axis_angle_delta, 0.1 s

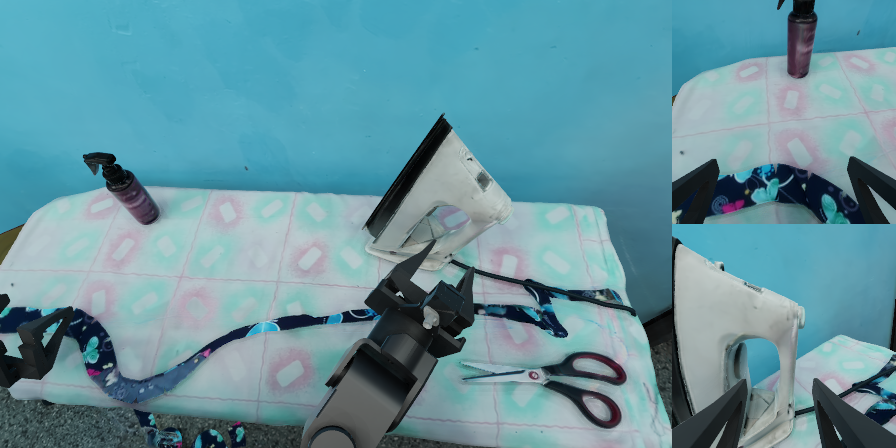R 451 -241 138, 86 -51 -3, -50 -83 -25, 49. L 386 292 81, 86 -11 -50, -12 -99 0, 99. Camera 239 -159 560, 52 10 -85, 8 -99 -7

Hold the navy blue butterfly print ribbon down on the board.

right position: -0.2 0.0 -0.1; rotation: -0.85 0.38 0.37 0.4; gripper: 5.0
left rotation: -0.58 -0.66 0.48 0.1; gripper: 10.0
